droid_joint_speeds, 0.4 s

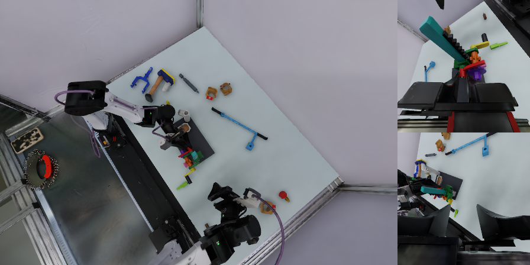R joints -11 65 52 -37 -42 -4, 279 -241 192, 58 57 -58, 35 -82 -45, 71. L joints -33 100 36 38 53 48, 267 -11 97, 2 -97 -24, -89 10 -45, 17. Camera 217 -169 955, 15 21 -97, 81 -59 0

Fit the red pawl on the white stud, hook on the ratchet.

[0.00, 0.00, 0.00, 0.00, 0.00, 0.00, 0.16, 0.07, 0.03, 0.01, -0.04, 0.10, -0.05, 0.67]
